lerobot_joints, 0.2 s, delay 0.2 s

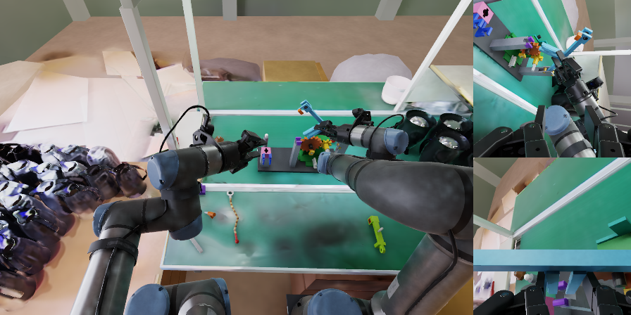R joints -100 -108 -115 5 127 27, 640 -319 246, 72 48 -50, -1 -72 -70, 37. L joints -81 -55 -137 -29 39 -53, 381 -49 409, 59 -70 -40, 20 -36 91, 40. Camera -85 -1 914, 65 2 -76, 3 -100 -1
{"right_j1.pos": -99.8, "right_j2.pos": -108.4, "right_j3.pos": -115.5, "right_j4.pos": 5.2, "right_j5.pos": 126.6, "right_j6.pos": 27.3, "right_grip.pos": 42, "left_j1.pos": -80.8, "left_j2.pos": -55.3, "left_j3.pos": -136.5, "left_j4.pos": -29.0, "left_j5.pos": 38.7, "left_j6.pos": -52.5, "left_grip.pos": 46}

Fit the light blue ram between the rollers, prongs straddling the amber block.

{"right_j1.pos": -100.3, "right_j2.pos": -109.9, "right_j3.pos": -116.3, "right_j4.pos": 5.9, "right_j5.pos": 124.9, "right_j6.pos": 23.6, "right_grip.pos": 0, "left_j1.pos": -80.8, "left_j2.pos": -55.3, "left_j3.pos": -136.5, "left_j4.pos": -29.0, "left_j5.pos": 38.7, "left_j6.pos": -52.5, "left_grip.pos": 46}
